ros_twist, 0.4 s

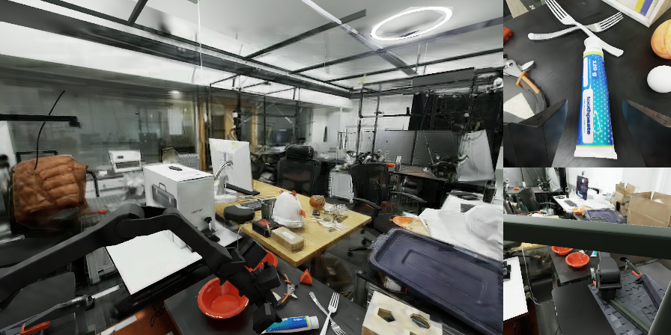R 576 -217 69, 53 -41 -74, -62 -78 -1, 54. Camera 182 -548 595, 66 73 -18, 74 -67 0

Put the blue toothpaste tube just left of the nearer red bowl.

twist: {linear: {x: 0.025, y: -0.024, z: -0.040}, angular: {x: 0.00, y: 0.00, z: 0.01}}
gripper: {position: 0.064}
